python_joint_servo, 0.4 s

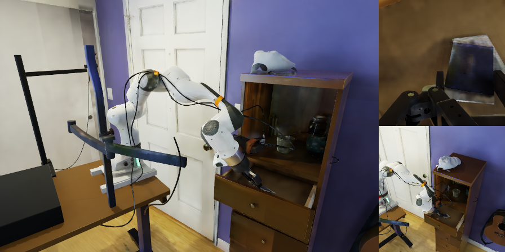R joints -68 38 -13 -91 61 133 74, 728 246 -440, 21 59 -78, 97 -23 8, 55. Camera 1202 -466 77, -75 58 -31, 61 79 0
arm.servo_j([-1.187, 0.663, -0.225, -1.586, 1.059, 2.325, 1.298])
arm.gripper.move(0.055)

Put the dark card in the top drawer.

arm.servo_j([-1.192, 0.695, -0.215, -1.573, 1.079, 2.356, 1.285])
arm.gripper.move(0.069)
